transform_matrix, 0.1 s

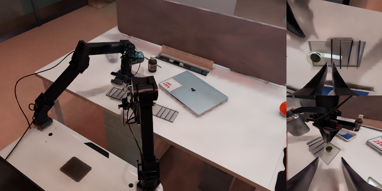R 358 29 48, 63 72 -28, 75 -66 0, 58. L 404 109 38, -18 -3 -98, -13 99 -1, 13. Camera -508 -617 940, 65 43 -63, 56 -83 0
right matrix: 0.181 0.752 0.634 0.358 0.212 -0.659 0.721 0.029 0.960 0.004 -0.279 0.048; gripper: 0.058
left matrix: -0.975 -0.131 -0.178 0.404 -0.127 0.991 -0.030 0.109 0.180 -0.007 -0.984 0.038; gripper: 0.013

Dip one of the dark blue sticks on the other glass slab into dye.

right matrix: 0.182 0.753 0.633 0.358 0.214 -0.658 0.722 0.029 0.960 0.004 -0.281 0.048
left matrix: -0.960 -0.120 -0.252 0.395 -0.115 0.993 -0.032 0.110 0.254 -0.001 -0.967 0.034; gripper: 0.014
